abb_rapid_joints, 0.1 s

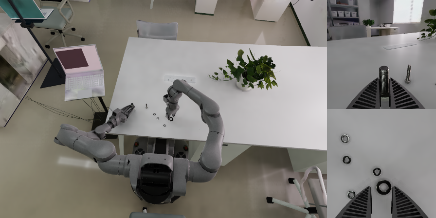R joints 0 -19 -95 -64 125 -79 -37, 511 -59 41, 0 1 -100, 64 -77 -1, 41. L joints 4 71 151 -96 -72 -54 7, 559 260 66, 84 -47 -27, -49 -87 0, 18. Camera -170 -23 1293, 51 2 -86, 8 -100 3
T_ROB_R: MoveAbsJ [-0.3,-18.8,-94.5,-64.1,125.4,-79.2,-36.7], vmax, fine, tool0;
T_ROB_R: g_MoveTo 41.4;
T_ROB_L: MoveAbsJ [4.0,71.5,151.3,-95.5,-72.2,-53.6,7.2], vmax, fine, tool0;
T_ROB_L: g_MoveTo 17.9;

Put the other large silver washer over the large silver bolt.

T_ROB_R: MoveAbsJ [2.8,-18.3,-101.1,-64.9,124.9,-75.6,-31.3], vmax, fine, tool0;
T_ROB_R: g_MoveTo 42.5;
T_ROB_L: g_MoveTo 0.0;
